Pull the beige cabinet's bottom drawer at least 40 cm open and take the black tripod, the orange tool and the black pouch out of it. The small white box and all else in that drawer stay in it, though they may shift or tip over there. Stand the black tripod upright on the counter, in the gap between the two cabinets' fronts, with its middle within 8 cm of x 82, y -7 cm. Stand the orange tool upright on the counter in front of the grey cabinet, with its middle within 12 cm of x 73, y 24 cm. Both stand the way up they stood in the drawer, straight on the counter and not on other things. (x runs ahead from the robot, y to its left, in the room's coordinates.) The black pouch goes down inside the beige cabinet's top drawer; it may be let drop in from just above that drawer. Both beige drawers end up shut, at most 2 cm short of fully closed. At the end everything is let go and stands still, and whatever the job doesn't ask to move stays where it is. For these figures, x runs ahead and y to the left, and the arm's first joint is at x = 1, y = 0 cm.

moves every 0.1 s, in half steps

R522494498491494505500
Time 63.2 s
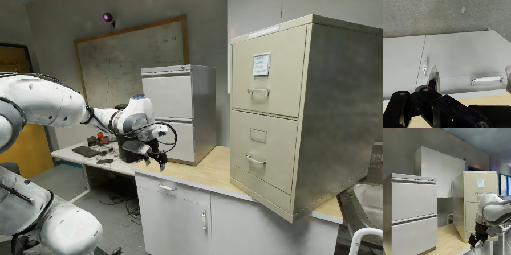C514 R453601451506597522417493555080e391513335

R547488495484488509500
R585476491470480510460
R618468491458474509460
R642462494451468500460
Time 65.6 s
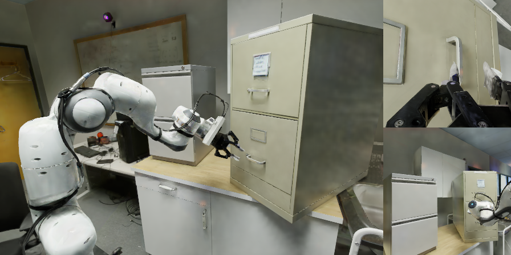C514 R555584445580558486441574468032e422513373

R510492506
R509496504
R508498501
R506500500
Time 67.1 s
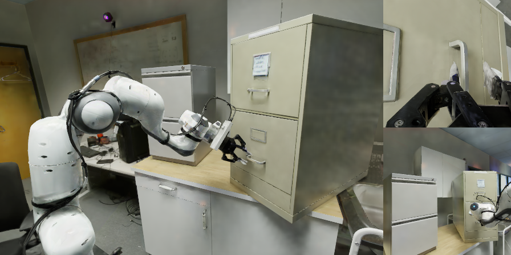C514 R563589443581557488442575469032e428515376

R535522499
R530516501
R521508502
R513502501
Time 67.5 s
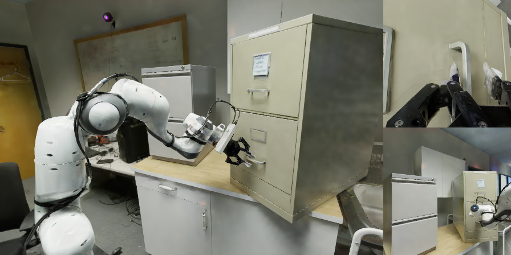C514 R567592443581557487442575469032e431516378

R506498500
R502496501
R502498501500498500468
R502498501500498500468
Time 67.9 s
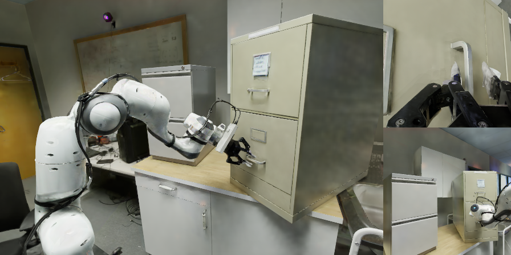C514 R568592443581557488442575469025e431517379

R501498498500500500471
R501500498500500500481
R499500497500500500487
R499500497500500500487
R499500497500500500487
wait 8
R479500487
R460500477
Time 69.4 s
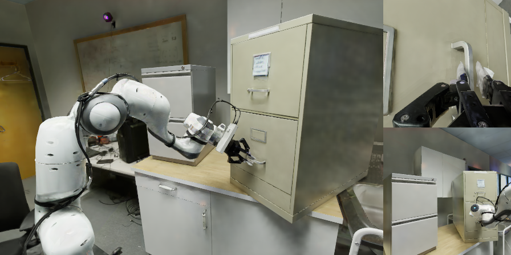C514 R568592443581557488442576469014e431516378

R426500458
R393500440
R357500421
R332500407
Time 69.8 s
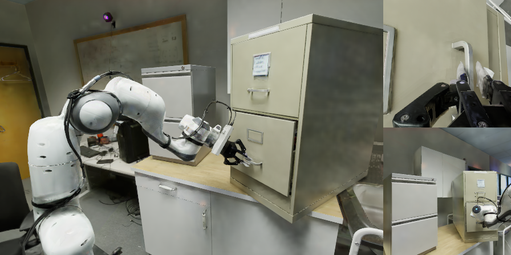C514 R561592440582556490444577469014e426514374

R317500399
R312500395499504504490
R308500393497506503490
R310500394497506503490
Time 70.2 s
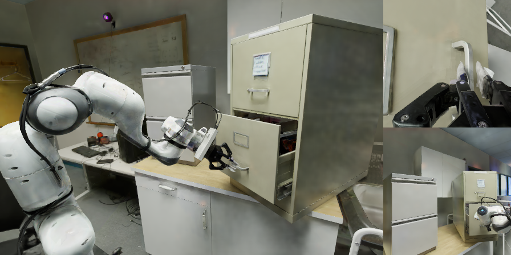C514 R543592430582557490443576469014e412510361

R314500395497506501490
R319500398
R335500406
R349500414
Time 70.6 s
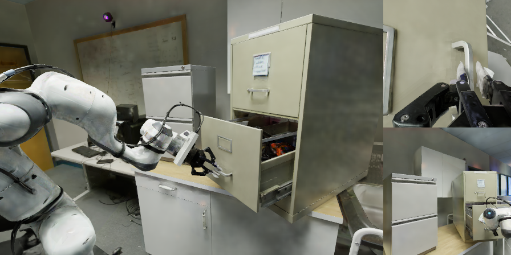C514 R524592420582557490443576469014e397510346

R374500426
R395500439
R423500454
R445500465
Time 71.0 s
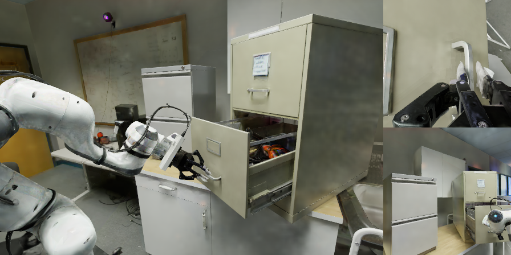C514 R513592414582557490443577470014e388514337

R459498473
R468498477
R470498479495502502490
R471500480495504502490
R471500480495504502490
R471498480495504502490
R471500480495504502490
R471500480495504502490
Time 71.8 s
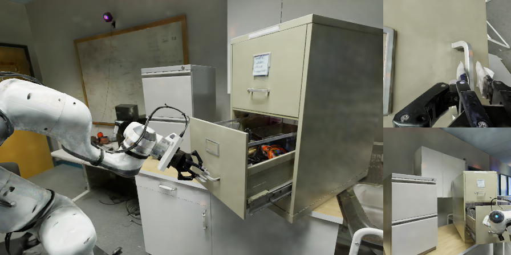C514 R512592413582557490443577470014e387514335

R471500480495504502523
R471500480495504502523
R471498480495502502522
R477498482495500502513
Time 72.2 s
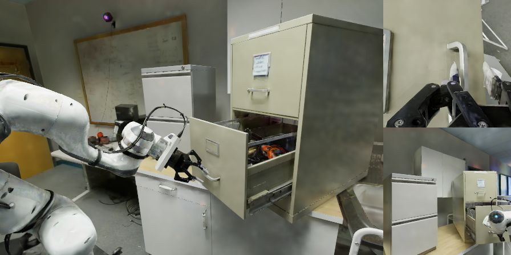C514 R510592412581557489443576470034e385515334

R487498484497500501505
R496500490
hold
R504502501
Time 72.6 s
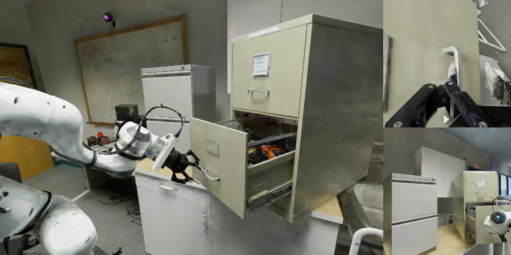C514 R508591410581557488443576469037e383516331

R507502503
R507502503
R507502503
R507502503
R498478499501500507500
R489454496502502512500
R479414494507504516500
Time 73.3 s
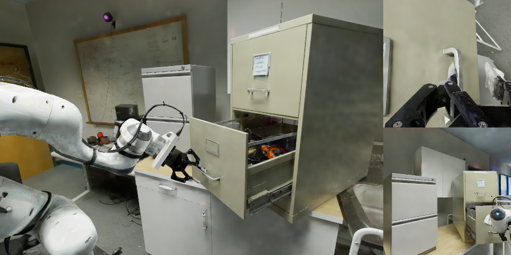C514 R507589410579560487439573470037e383517330

R469384492512506518500
R467362491517510517500
R467354491520512519500
R473350493523516518500
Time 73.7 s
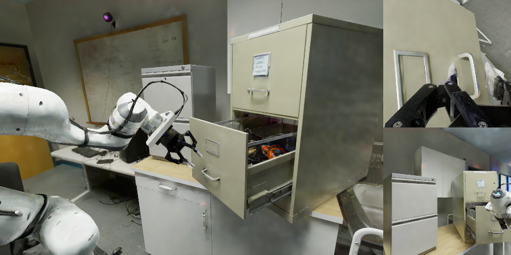C514 R503570408572569488430569480037e381520324

R477350497523518518500
R487350501523518518500
R495352507525518519500
R512352513525516519540
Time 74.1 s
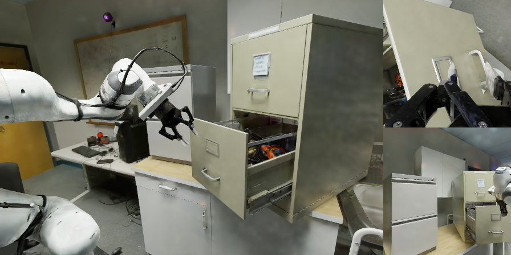C514 R499548407564576492423564496038e382521323

R527354519526514521540
R557362529527506524540
R582370537528498526532
R611394545528492526524
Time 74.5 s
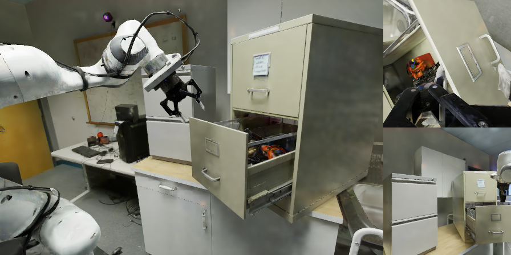C514 R505528409555583505416555507070e389516329

R633416551526488526515
R645452558523486522506
R652478563520488519500
R653504565518490514500
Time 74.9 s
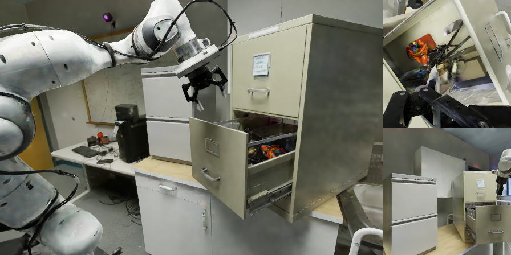C514 R523523415542588522409541507081e404511340

R655520566518492509500
R651534565514494508500
R646544561512498507500
R628542551509502504500
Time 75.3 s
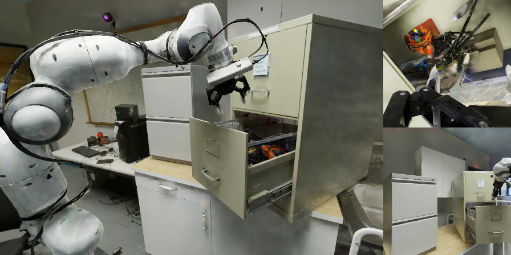C514 R541530423533589532406533506081e416510354

R611538545506504500500
R579520529
R552504516500504496500
R535492505500504496500
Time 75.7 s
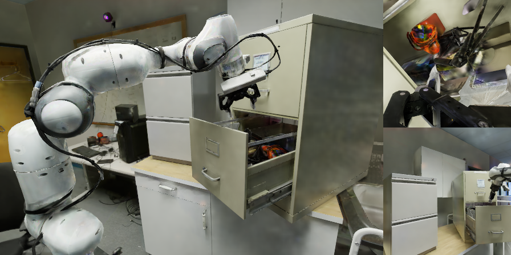C514 R550535428531589534405531507081e423511364

R524488499500504494500
R519490495
R517494494
R517498496
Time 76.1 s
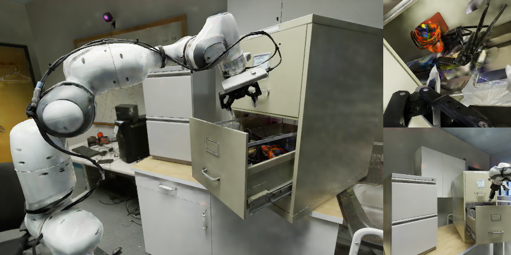C514 R551534428533588534406532508081e423512364

R513500499
R510502502
R506502502
hold
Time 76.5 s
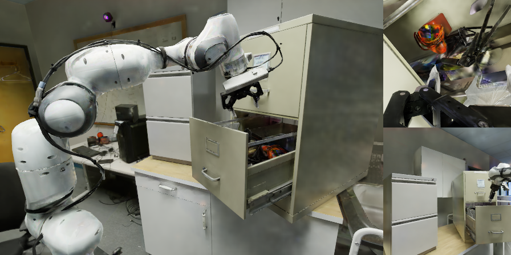C514 R553534428534588533406533508081e424512365

hold
hold
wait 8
R498510506505518509492
R499518514511534515492
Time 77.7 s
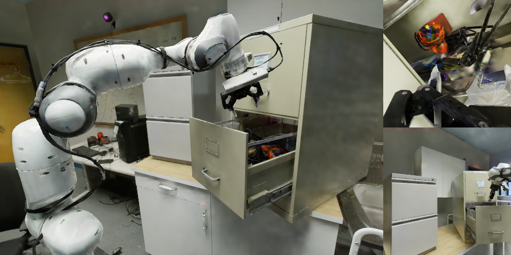C514 R553534428534588533406532512075e424512365

R499530523518554525495
R502542533522568530500
R504550538523574533500
R505552541525578534500
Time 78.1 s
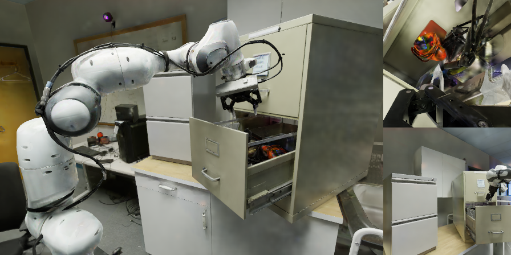C514 R553539432533589531412517543072e425513368

R511562543525572529500
R516572545522564526500
R520572540517546517500
R521570534513530512500
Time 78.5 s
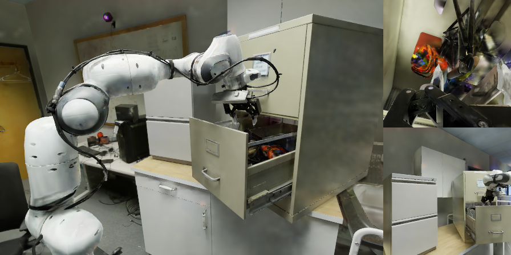C514 R556548437531590529426504567072e427514372

R517556526508516507500
R513546522507510505500
R507528516507506503500
R502516512507506503500
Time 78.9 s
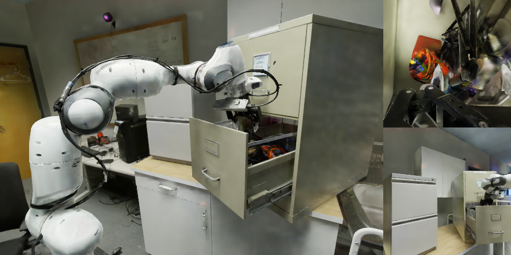C514 R558555439531591529429502570072e429515374

R499508508506504502500
R497504507506504502500
R497504507506504502460
R497504507506504502460
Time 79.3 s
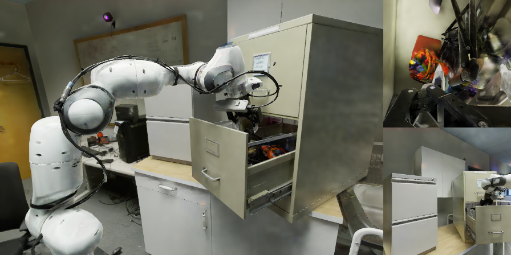C514 R558555439531590529429502571065e429515374

R495504507506504502460
R496502505504502501460
R495500502502502501460
R496498500502500501460
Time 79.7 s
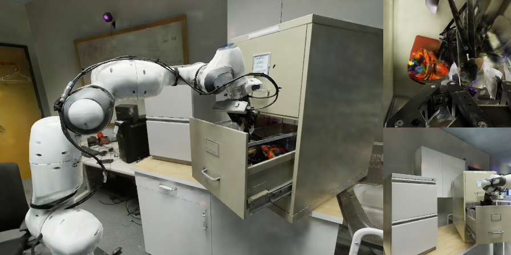C514 R558556440531590530431500572032e429515374

R496498500500500500468
R496498500500500500469
R496498500500500500469
R496498500500500500469
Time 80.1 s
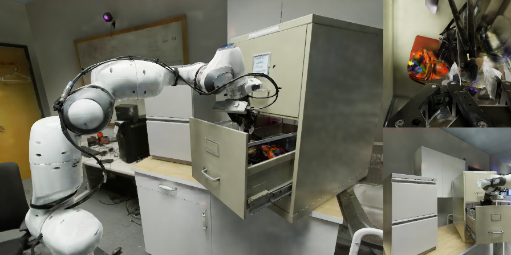C514 R558556440531590530431500572031e429515374

R496498500
hold
hold
hold
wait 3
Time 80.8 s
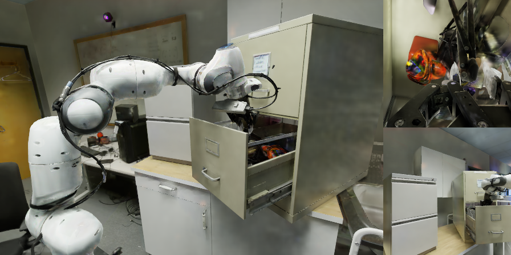C514 R557556440531590530431500572031e428514374

R501498496
R503498497
R503498497
R503498497
R503498497
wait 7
R488488497
R476476490503498499490
R452460481506498496490
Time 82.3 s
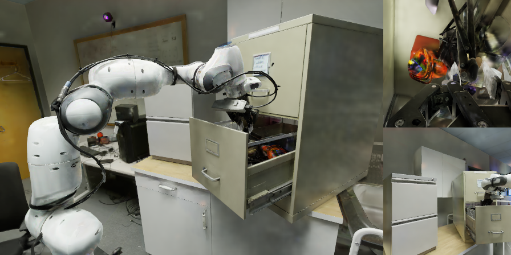C514 R557554439532590530430501572031e427514372

R432452471509498495490
R413430470511486489490
R401412473512474486490
R397390483513460479490
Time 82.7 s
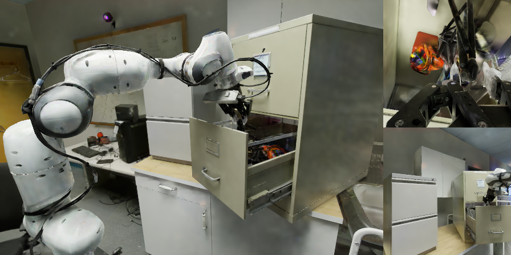C514 R548542435536587535427503568031e420511361

R397378489510450474490
R401374495507442471490
R405374496506438470490
R407376501504438469490
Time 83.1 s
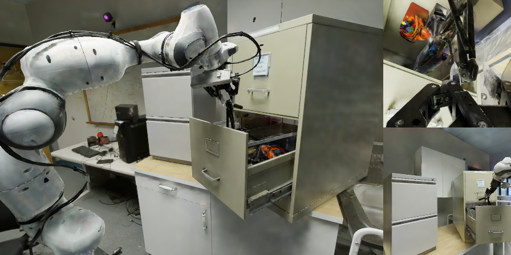C514 R535521434538579549413512548031e412510347

R412374506503440471490
R413366517506444470490
R417358529507446471490
R422360551512456475490
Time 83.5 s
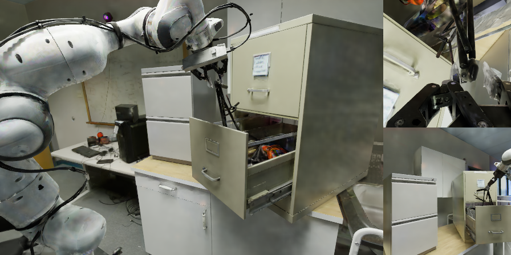C514 R524501434536570561407524527031e410511340

R428364566517464479490
R440378590522478487490
R451390607526488495490
R470410630528502505490
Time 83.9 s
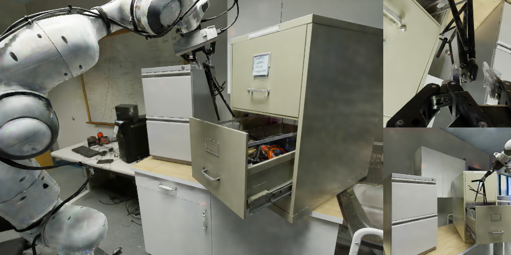C514 R514483444532560573406526520031e411511341

R488424648532514511490
R502452669530520516490
R510474680530524521490
R520502682525524523490
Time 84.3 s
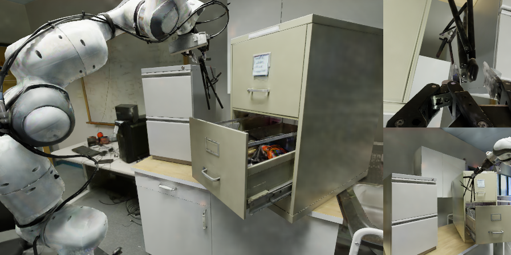C514 R512477466535552578406514532031e413510351

R525520680522524526490
R533542675517522526490
R537556672516522526490
R542576665512522524490
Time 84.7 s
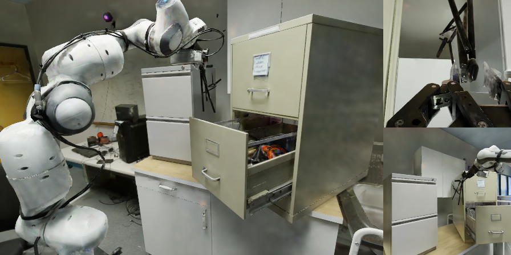C514 R514483487536551579409500541031e416510364

R543592662508522523490
R544612649502520522490
R546626639496518522490
R548640618489516522490
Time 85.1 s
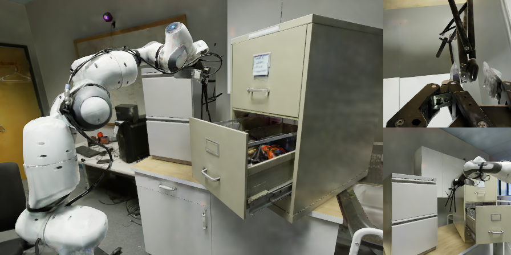C514 R519503509537556574415489551031e421514381

R550650602486514520490
R553660582480512518490
R551668568474510517490
R545674555472508517490
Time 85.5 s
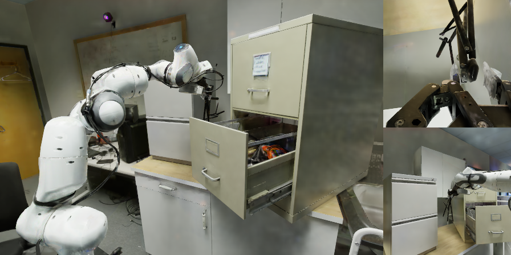C514 R524528521536567565419488557031e425520393

R541678549470506516490
R536682538468506515490
R534684529466506514490
R529686514464506514490
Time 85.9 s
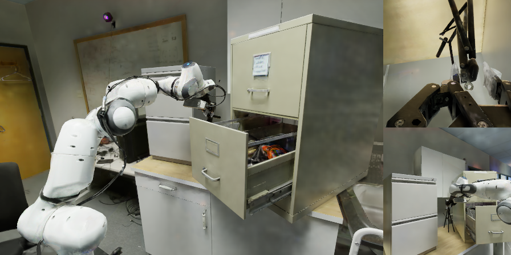C514 R527555526532579552421492561031e429528403

R525688503463506511490
R520670497468506511490
R517654496475504509490
R513614494482504508490
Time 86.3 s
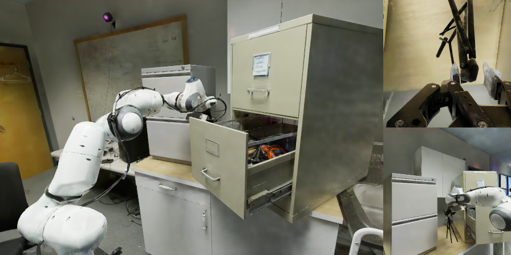C514 R529580526530587539422499563031e432535410

R512584492488502508490
R510560491491502507490
R510548491493502506490
R507546492495502507490
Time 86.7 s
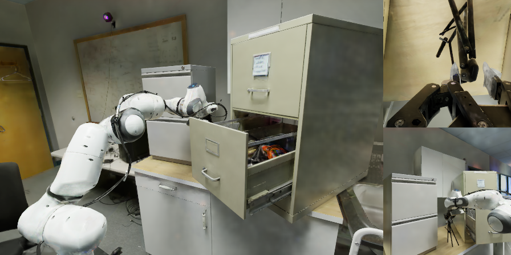C514 R529588526530589535423501563031e433537412

R507550492495502507490
R506542491497502507490
R507534492498502506490
R507526494
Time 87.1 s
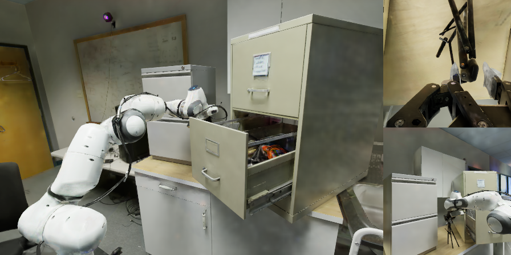C514 R529591526529590534423501563031e433538413

R507522494
R507520494
R507520494
R507518494
